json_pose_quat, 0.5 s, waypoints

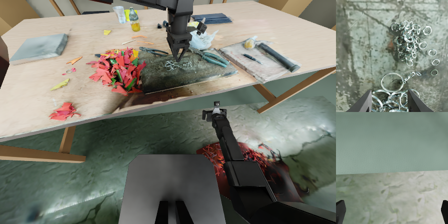R 562 -283 -289, 83 -10 -54, -1 -99 17, 99. L 631 -15 49, 0 -1 -100, -96 -29 0, 36. Base. Camera 219 23 280, 50 0 -86, 0 -100 0
{"right": {"position": [0.562, -0.283, -0.289], "rotation": [0.076, 0.878, 0.035, 0.472], "gripper": 0.099}, "left": {"position": [0.631, -0.015, 0.049], "rotation": [0.005, 0.804, -0.595, 0.005], "gripper": 0.036}, "base": [0.000, 0.000, 0.000]}

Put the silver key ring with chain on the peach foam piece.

{"right": {"position": [0.562, -0.283, -0.288], "rotation": [0.079, 0.877, 0.034, 0.472]}, "left": {"position": [0.631, -0.014, 0.030], "rotation": [-0.003, 0.802, -0.597, 0.002], "gripper": 0.037}}
